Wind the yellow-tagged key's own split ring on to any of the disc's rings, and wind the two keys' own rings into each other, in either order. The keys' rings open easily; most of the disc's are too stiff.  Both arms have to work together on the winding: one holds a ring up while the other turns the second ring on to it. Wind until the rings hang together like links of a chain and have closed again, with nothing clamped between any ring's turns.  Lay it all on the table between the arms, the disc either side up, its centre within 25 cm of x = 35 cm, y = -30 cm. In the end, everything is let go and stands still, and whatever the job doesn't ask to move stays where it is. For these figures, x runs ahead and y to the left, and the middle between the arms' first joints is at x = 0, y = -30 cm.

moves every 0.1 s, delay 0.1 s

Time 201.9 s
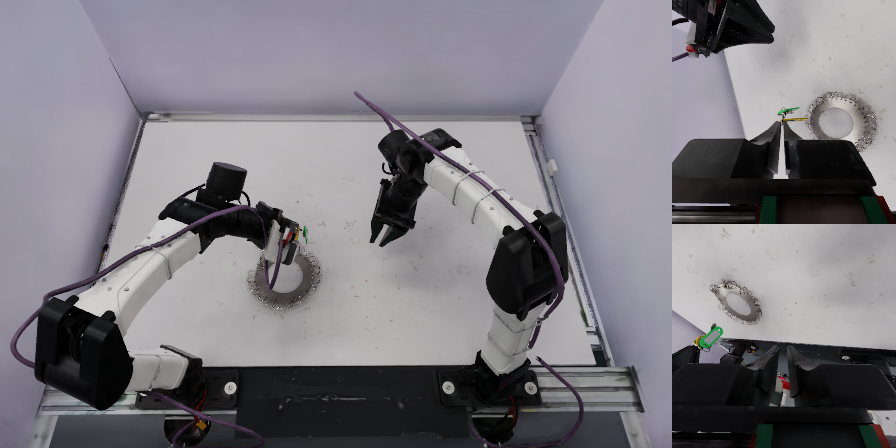C559 R519694362473596497593525472012 L477686363581557516472560425003

R481497497505506506500 L473485494477476500498
R481499496505506506500 L475485493477476499498
R481499498505507507500 L476484493477476499498
R480501499506507507500 L478484492477476498498
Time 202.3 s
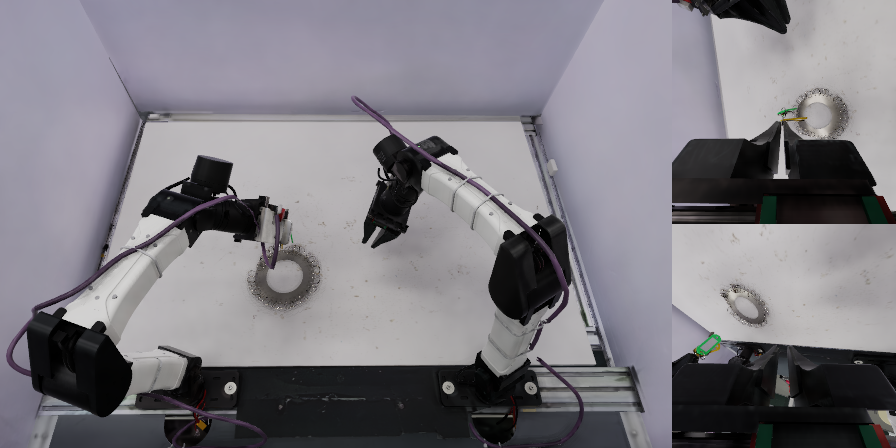C559 R515695362470595501590529467012 L470682362576561521489544411003

R480502499506507507500 L479484492478476497498
R479503499507507507500 L480485491478476496498
R479502500507507507500 L480485491478476496498
R479503501507507507500 L482485491478476495498
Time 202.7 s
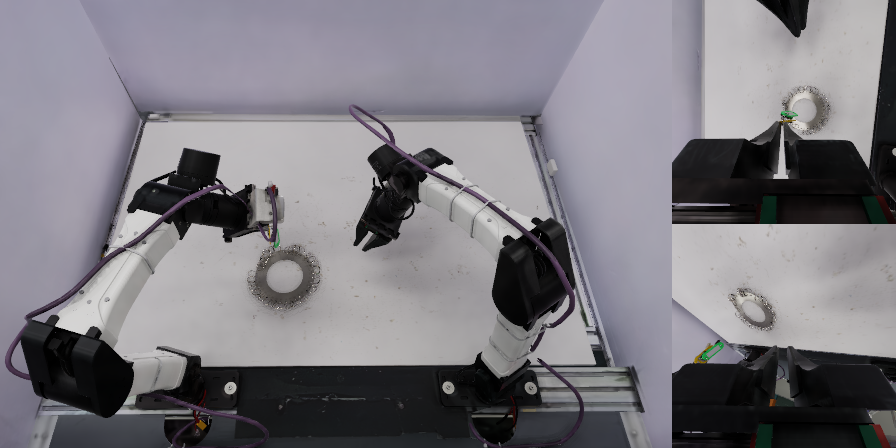C559 R511698362466594505586534461012 L464679360572565525510526404003

R479503502508507507500 L483484492479476495498
R479504503508508506500 L484486491479476494498
R480504503508508506500 L485486491479475494498
R479504505508508506500 L485486492480475493498
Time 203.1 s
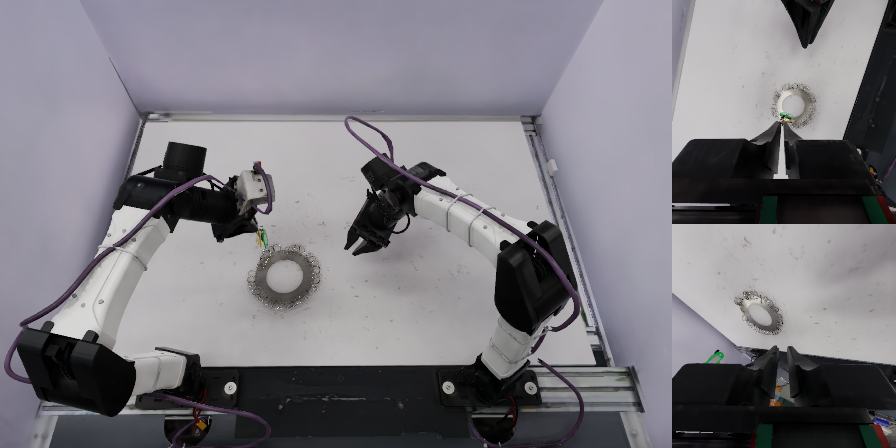C559 R506702361462592510582538456012 L460676358569567528532508405003

R480504505508508506500 L486486492480475493498
R481504505509507506500 L487485492481476492498
R481504504509507505500 L488485492481476491498
R483503504508506505500 L489485492482476491498
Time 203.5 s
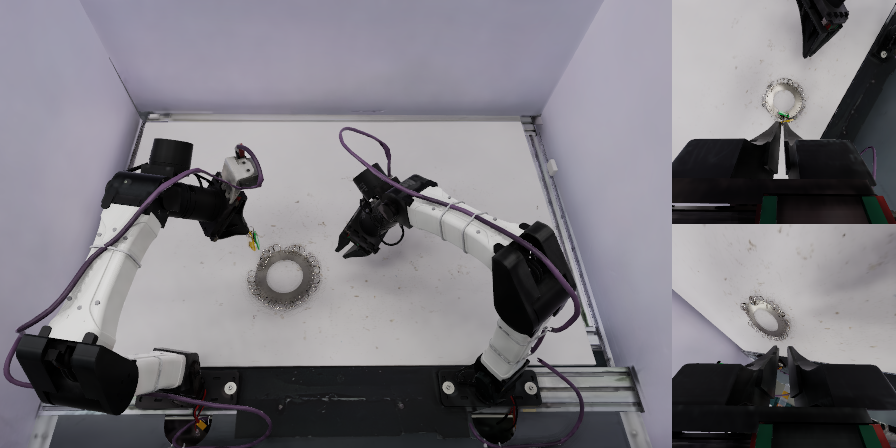C559 R501706361460590516577542452012 L455673356565569532554487417003

R484501505508505505500 L490484492482476490498
R485500506507505504500 L491484491482476490498
R487502505507504503500 L492483492482476490498
R487503504506503503500 L493484491482476489498
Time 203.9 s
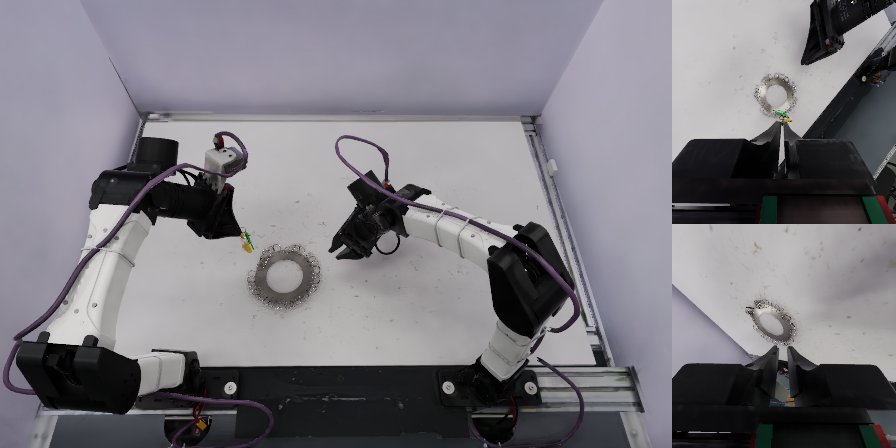C559 R498707362458589520573546450012 L453671354563570534568472432003

R489506502505503502500 L493484492483477489498
R490508502504502501500 L493485492483477488498
R490509502504502501500 L494484492483477488498
R490511501503502500500 L496484492483477487498
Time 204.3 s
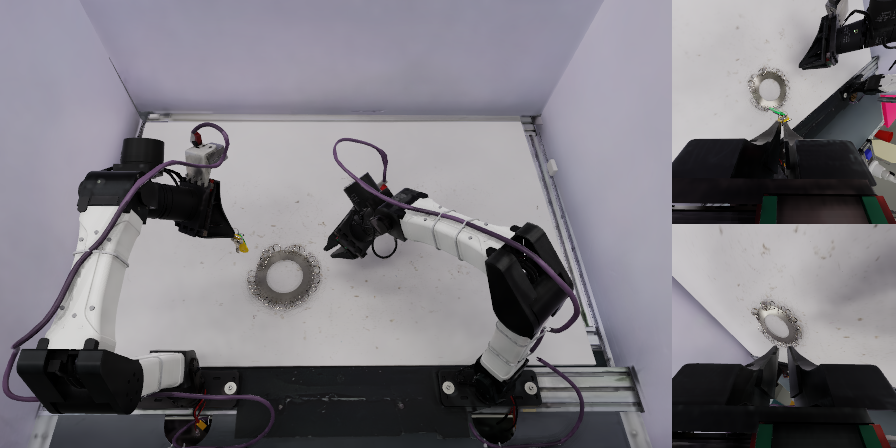C559 R495708364456587524571550450012 L449669352560571537579456458003

R491514501502502500500 L497484492483477487498
R491514501 L498484492484477486498
R491514501503501500500 L498483492484478486498
R491513501503501500500 L499484493484478485498
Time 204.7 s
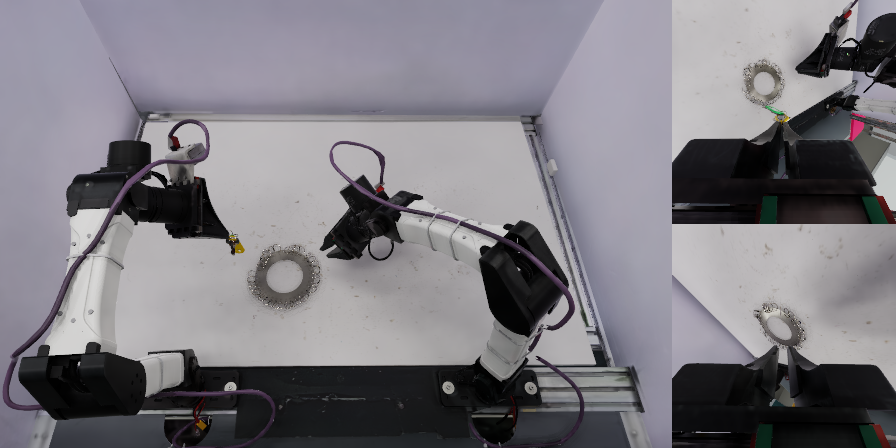C559 R493710364456586525570550449012 L448668350557572539581445481003

R491513500503501500500 L500485493483478485498
R491512501503501500500 L501485494483478484498
R491513502503502500500 L502486494484478484498
R492513501503502500500 L502486494484478484498
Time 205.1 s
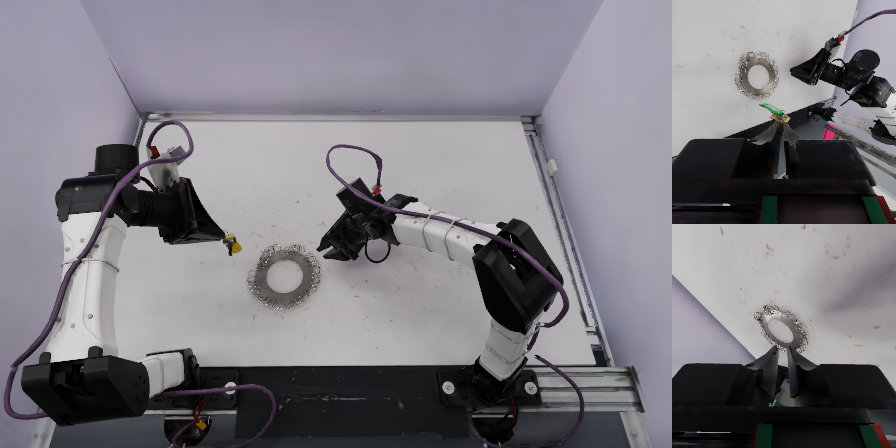C559 R491711365456586526569551449012 L446666349556572541577436507003

R492513501 L503488494484479484498
R492513501 L503490494482479483498
R492512502 L503493494482479482498
R493512502 L503494495481478482498
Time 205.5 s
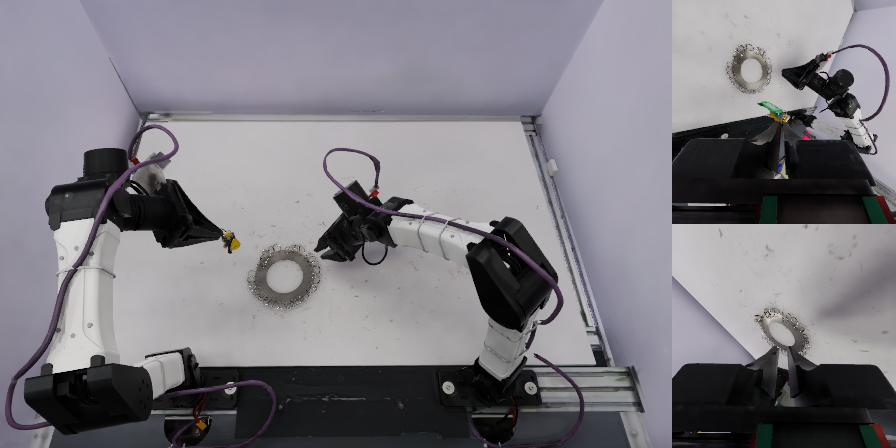C559 R490714365456585527568552448012 L446663348555571544566431530003

R493510503 L503495494481478482498
R493508503503501500500 L504494495481479482498
R494508503503501500500 L503496496481479481498
R494506503503500500500 L503497497485485484498
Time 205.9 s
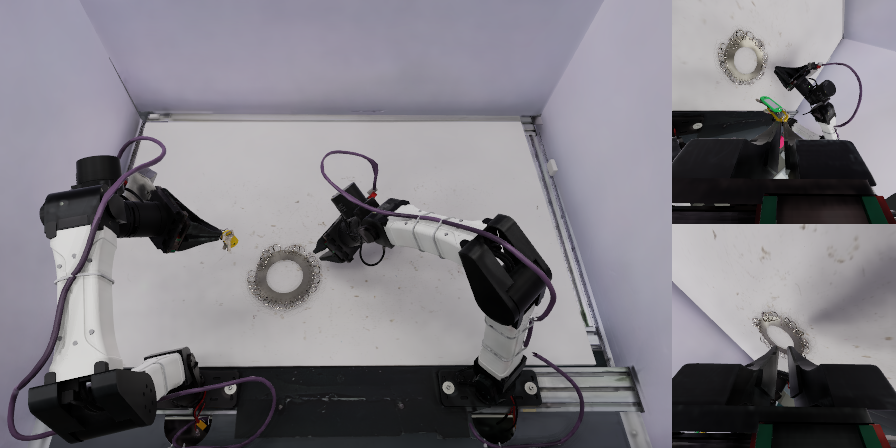C559 R489716366456586527568551447012 L446662347554571545548430553003

R495505502503500500500 L503497497490490488498
R495504501 L504497498494495492498
R496503501503500500500 L504497498496498494498
R496502500503500500500 L503497498496499495498
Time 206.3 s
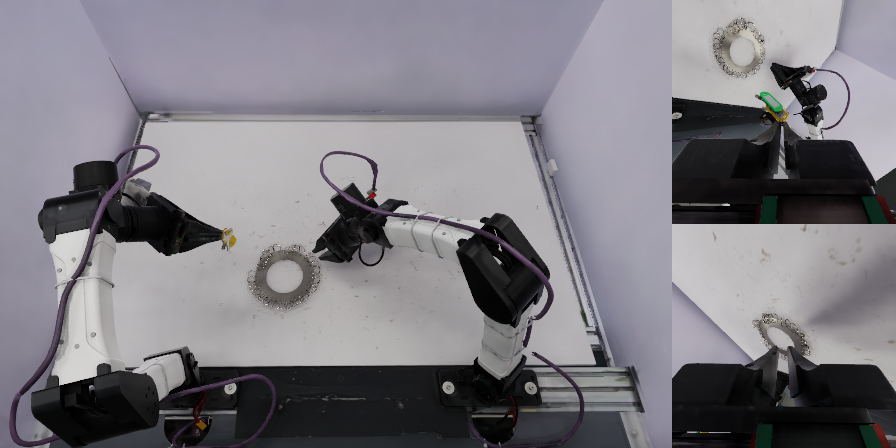C559 R489717367456586527568552447012 L446662347555571545537432563003

R496502500 L503498499497499495498
R497503499 L502498499497500496498
R498504499 L501499500498500497498
R501504499
